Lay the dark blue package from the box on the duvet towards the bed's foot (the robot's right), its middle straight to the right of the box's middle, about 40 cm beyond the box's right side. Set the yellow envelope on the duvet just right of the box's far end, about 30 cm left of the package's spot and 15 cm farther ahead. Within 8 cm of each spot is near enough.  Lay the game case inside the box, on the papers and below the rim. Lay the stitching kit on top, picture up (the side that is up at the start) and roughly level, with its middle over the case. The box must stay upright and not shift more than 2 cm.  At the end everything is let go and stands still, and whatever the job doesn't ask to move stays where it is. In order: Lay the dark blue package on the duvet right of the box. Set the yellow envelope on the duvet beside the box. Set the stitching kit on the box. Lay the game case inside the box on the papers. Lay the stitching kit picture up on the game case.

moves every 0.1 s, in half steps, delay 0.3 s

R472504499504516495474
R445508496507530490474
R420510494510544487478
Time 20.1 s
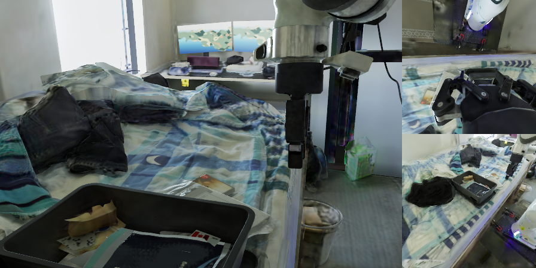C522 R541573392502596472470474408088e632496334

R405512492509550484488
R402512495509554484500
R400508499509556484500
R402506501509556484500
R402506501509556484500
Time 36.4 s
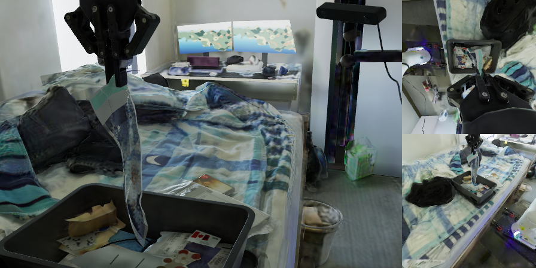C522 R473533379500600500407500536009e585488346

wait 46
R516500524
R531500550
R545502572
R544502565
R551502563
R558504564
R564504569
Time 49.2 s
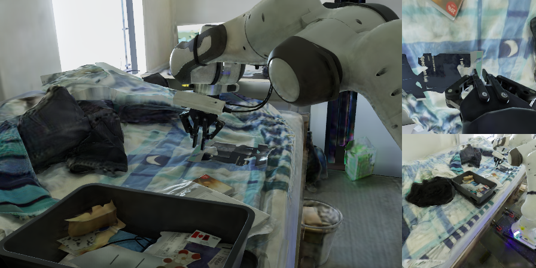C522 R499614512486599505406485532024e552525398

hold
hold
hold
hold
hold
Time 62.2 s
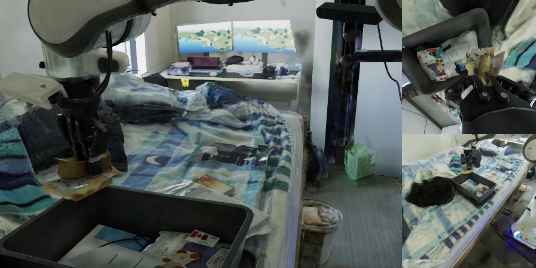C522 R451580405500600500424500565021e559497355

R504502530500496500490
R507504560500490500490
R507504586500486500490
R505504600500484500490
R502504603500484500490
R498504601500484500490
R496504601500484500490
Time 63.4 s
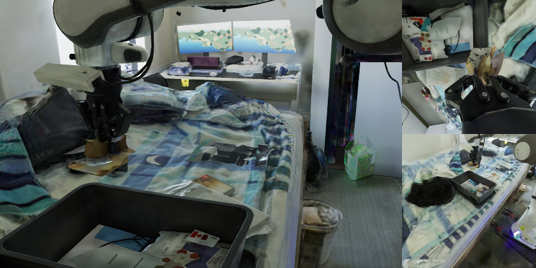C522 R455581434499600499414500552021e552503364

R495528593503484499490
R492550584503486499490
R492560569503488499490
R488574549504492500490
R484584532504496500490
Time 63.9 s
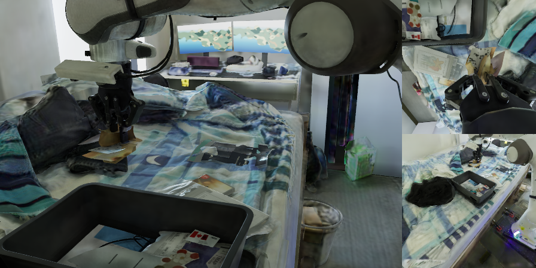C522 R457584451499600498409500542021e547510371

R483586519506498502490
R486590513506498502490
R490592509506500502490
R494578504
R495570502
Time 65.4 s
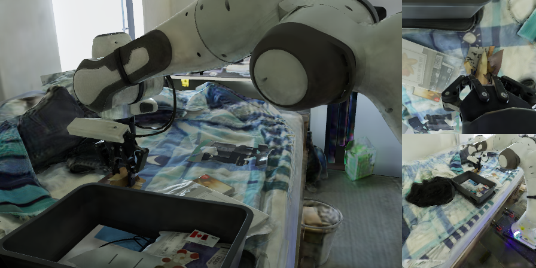C522 R455615457500600499408500539042e539520376

R505494498
R504494500
R504496502
hold
hold
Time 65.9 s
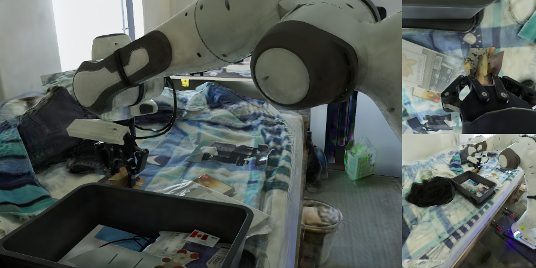C522 R455615456499600499408500539042e540519375

R500456500500488500500
R500412500500476500500
R519398497498466506488
R541400496496460509488
R570438493494458515491
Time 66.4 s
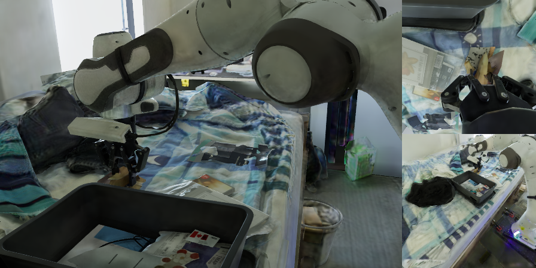C522 R455613457499600500407499536042e541518375

R591474487491460522500
R598500479488460528500
R598512474487460531500
R596512469488460532500
R591508469490460533500
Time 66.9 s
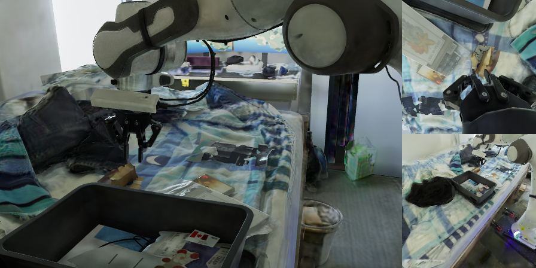C522 R465599458489599496401489510030e552507373

R589502471492460534500
R588500472491460535500
R586498476491460535500
R586500478492460534500
R584498477490460533500
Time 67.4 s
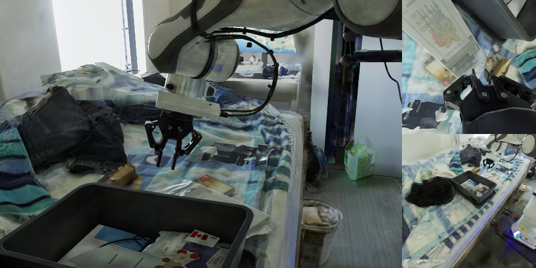C522 R484602454472595483406470486030e565499371

R581496478490460533500
R582496481490460535500
R583494483490460535500
R579494488491462531500
R569494492493466527500
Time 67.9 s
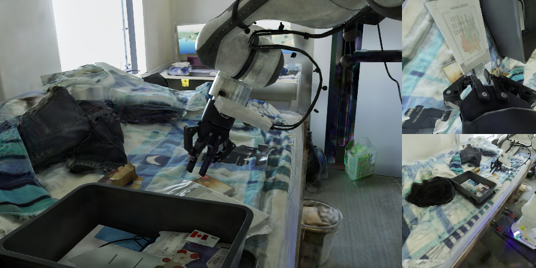C522 R500604451461587471419452467030e573496371

R554494497494472524500
R528496501495482517500
R522500505494484513500
R518502508493486510500
R518502510493486510500
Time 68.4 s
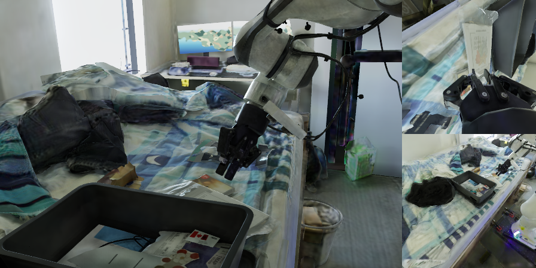C522 R516604447453577457438437453030e577495373

R518500514494490508500
R516500518496490509500
R516498520497490507500
R514498519495490507500
R513498521495492507500
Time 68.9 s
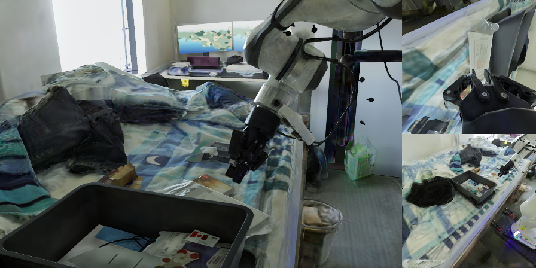C522 R520605445452574452446432450030e578496375

R508498523496494505500
R503498523
R499496523
R497496523
R497494523
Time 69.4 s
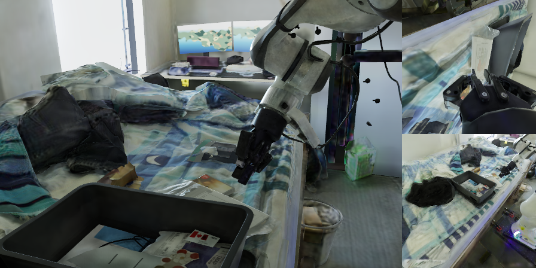C522 R523605444452571449451430448030e578496376

R497496523
R497496523
R497498518
R495500511
R497500503
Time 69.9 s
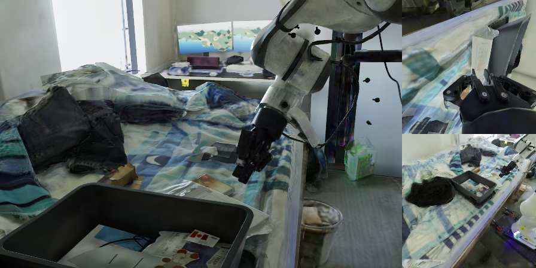C522 R523605446452571448452429448030e577497378

hold
R497498497
R500496496
R499496497
R501496498
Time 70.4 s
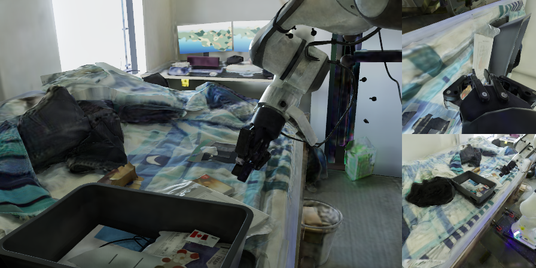C522 R522605448452570448452429449030e576498380

R501496498
R501496498
R501496498
R500496496
R500496496
R500498496
hold
R502500496
R502502496
R502502496
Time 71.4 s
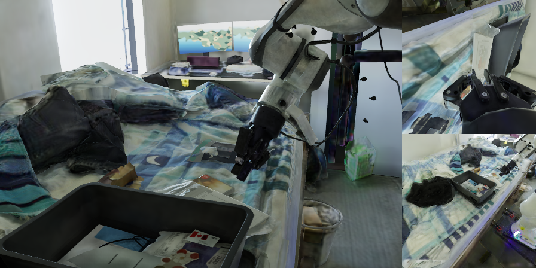C522 R522605448452570448452429448030e576498379

R502502496
hold
hold
hold
hold
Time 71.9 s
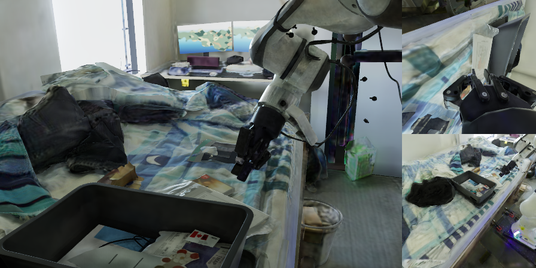C522 R522605447452570448452429449030e577498379

hold
R491530496
R481558490501504498500
R481558490
R481562490
R481562494
R478552495
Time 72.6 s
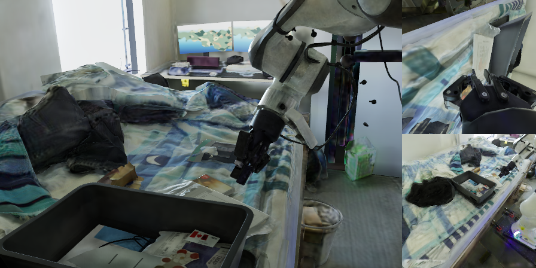C522 R521608445452571448451429450030e576498379

R477544492
R474532489
R472524488505498504500
R479518493505498504500
R482514492505498504500
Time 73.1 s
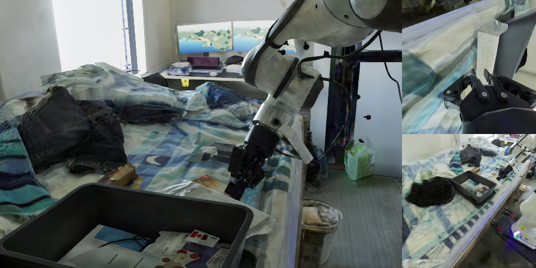C522 R518615442452570448449429452030e574499380

R484512491
R483512488
R482510486
R481510483
R481508483
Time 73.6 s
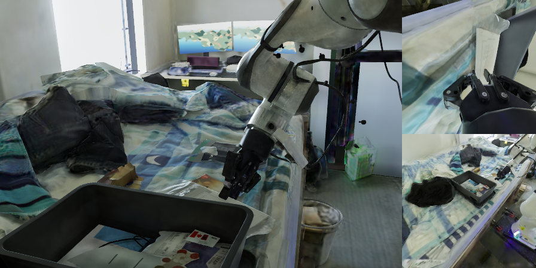C522 R515616440451570448449429451030e573499379

R484508487
R489508491
R493508495
R495508496
R495508496
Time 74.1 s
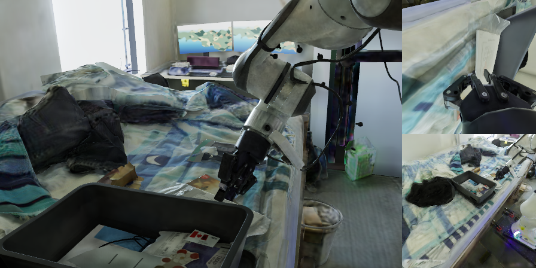C522 R513616438451570448450429450030e573498378

R497506497
R497506497
R501506498
R502506501
R502506501
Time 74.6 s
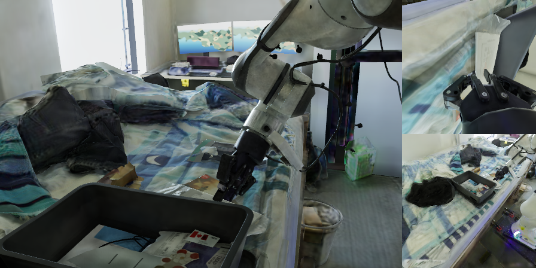C522 R512616437451571449450429450030e573498378

R502506501
R502506501
R502504501
R502504501498498499470
R502504501498498499470
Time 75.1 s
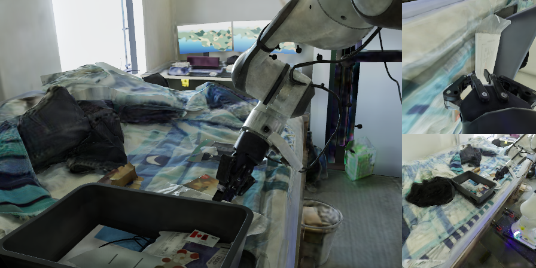C522 R512617437451571449451429450030e573498377

R502504501498498499474
R501500503498500499480
R501500503498500499481
R501500503498500499481
hold
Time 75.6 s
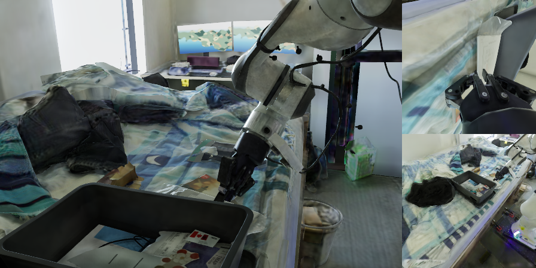C522 R512617437451570449451429450019e573498378

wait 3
R499474502
R499446502
R499420502
R500400500
R506382502502500496483
R512372503504500495485
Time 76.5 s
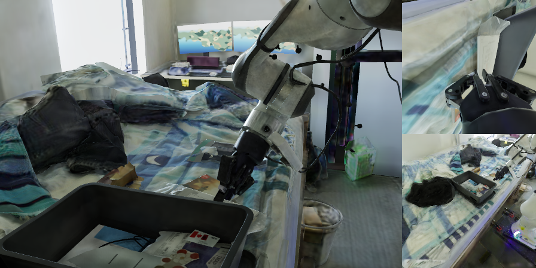C522 R511614437450569448452428450017e574498377

R518362508504502495486
R524356510502502496489
R525344508499506497491
R522334505496510498492
R513328499496514500492
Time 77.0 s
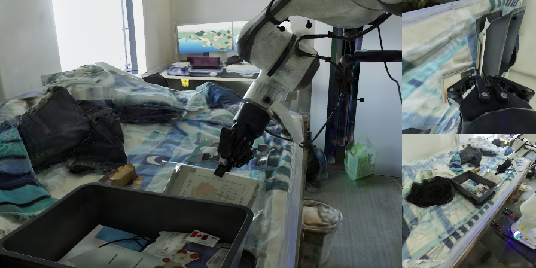C522 R512598439451570448452428449008e578495372

R508324492495518502492
R488356473496528505492
R470388459495538507492
R448428439496546509492
R432460425497552512492
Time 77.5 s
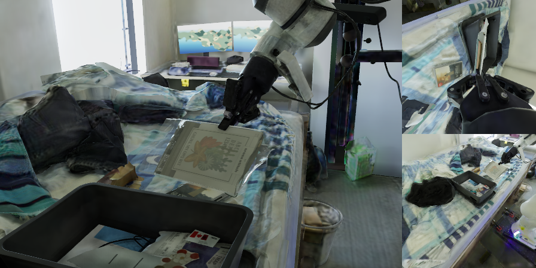C522 R513569442445568450450426455008e586491364

R443478430498542510492
R445486424498542510492
R445486426498546510492
R455484437499542508492
R453484432499544508492
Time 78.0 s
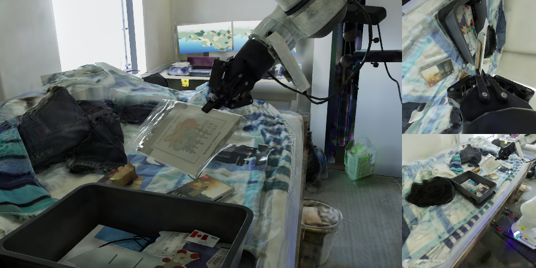C522 R502562434432564463444423468008e594488351

R449484430500546511492
R459484439500540511492
R457486432499542508492
R455486433498546510492
R463486443499542508492
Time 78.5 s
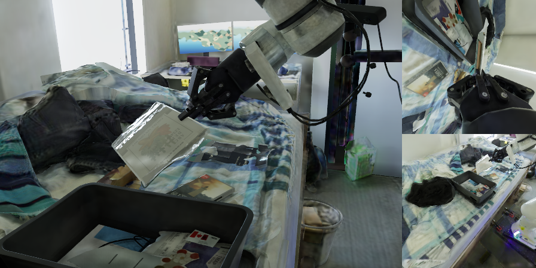C522 R489563424423560480442420483008e601488340

R461488440501542509492
R458488441501546509492
R469486450499540508492
R466488446499540508492
R468486454499540508492
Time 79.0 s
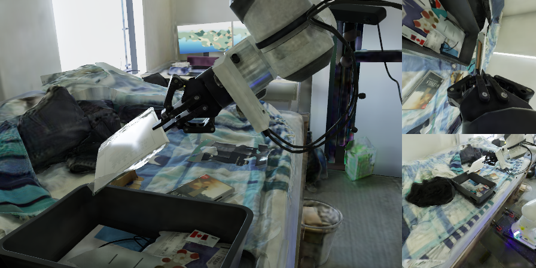C522 R478564415417556499444417497008e604489333

R468488458501538509493
R480488470499528506493
R480488481502524505492
R482486492504522506492
R479486493505522504492
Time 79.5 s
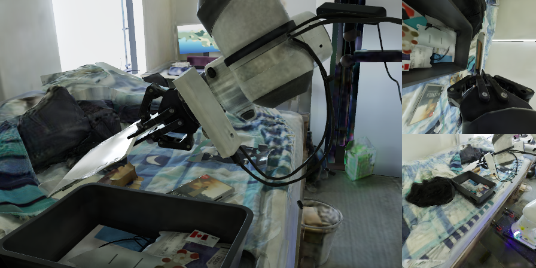C522 R470565404417553515448415510008e603489330

R479488493506518502493
R483488499506516502492
R486486503506516502493
R489486506506516502492
R489484504506516501493
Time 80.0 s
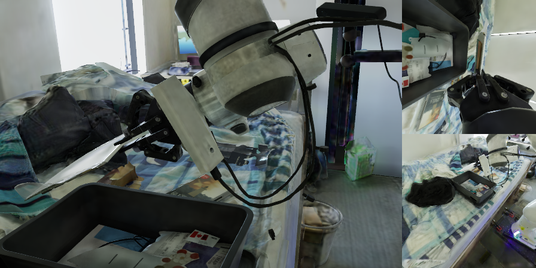C522 R466565399417551522451414516008e600489330

R492484503506514501492
R498484506506512501493
R502484510506508501492
R505484513507508499492
R508484512507506499493
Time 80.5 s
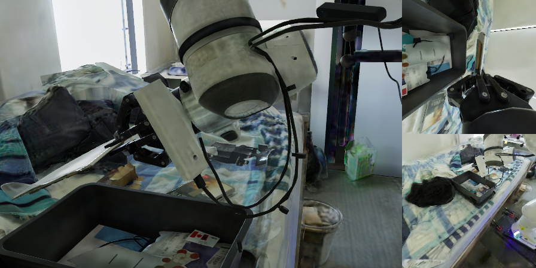C522 R463565398418550526453414519008e596489328

R509486510507506499493
R506488507504504500492
R505490504
R504492502
R504494500
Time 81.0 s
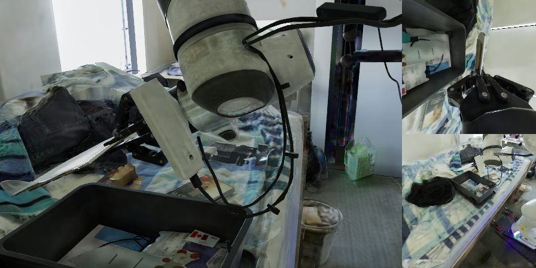C522 R463565399419550529453414519008e595489328

R504496500
R503498499
R503498499
hold
hold
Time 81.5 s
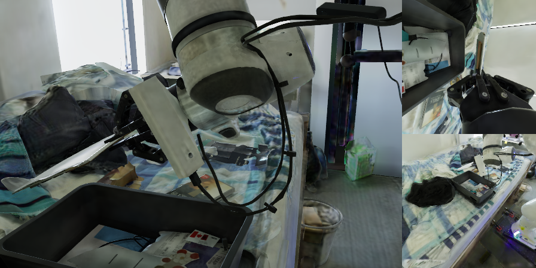C522 R463564400419550530453413518008e595489327

R503502497
R503502497
R503504497
R503504499
hold
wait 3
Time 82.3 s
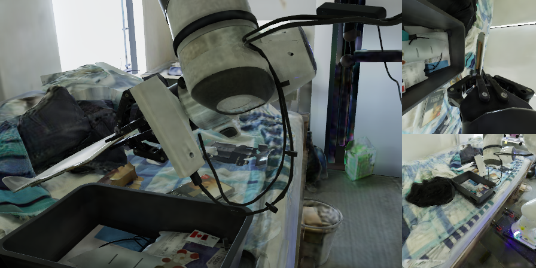C522 R464564400419550531453413518008e594489327

hold
R481522490
R464546482
R462542486
R452550490
R442554493
R447542497
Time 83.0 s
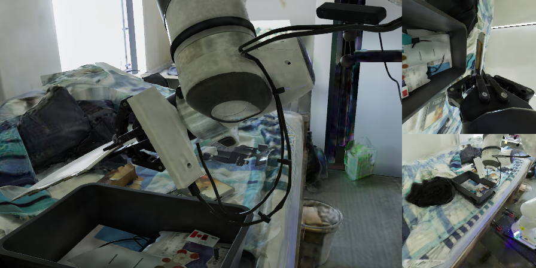C522 R462568397419550530454413519008e592490325

R447548497
R445550496e428514500
R453552497e435518490
R466550498
R483544499
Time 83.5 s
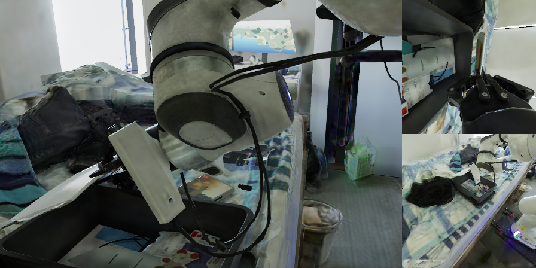C522 R455579394419550531453413518008e581492321

R499548497
R507556494501502498514e466532446
R512566492500500496510e461538438
R514568493501502494520
R504548495501502498511
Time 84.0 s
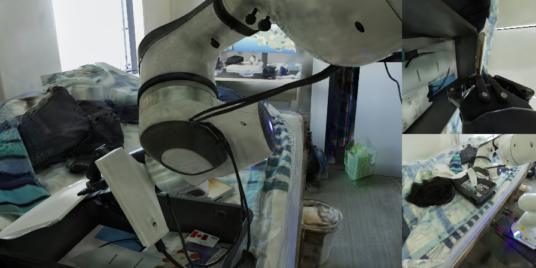C522 R450587395417548530456412518008e572496318

R496524498499502502515
R494510498498502504507e481540438
R519490486498502506505e515532430
R545476476
R563448479495494491500
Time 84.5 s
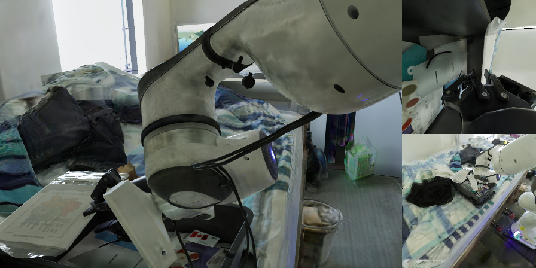C522 R454598394419551530452414517036e569499311

R571422487491484481500
R561416504487482475529e620436575
R544444514484484476529e591442587
R534468521482484475525
R528486521484488476515
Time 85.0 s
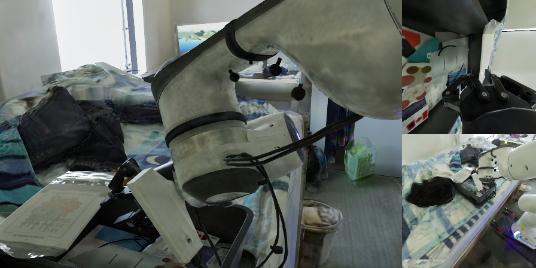C522 R464588394421555527447417513039e578498308

R526494531490480472506
R523500538496470470500
R520510554498464464500
R520518570501462463500
R513522582501462463500
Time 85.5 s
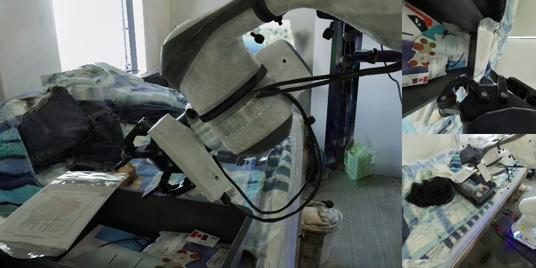C522 R470582400427567517434426509064e589493317

R505524589502460466500
R499522593502460466500
R498522597502458466500
R497522599502456466500
R497522599502456466500
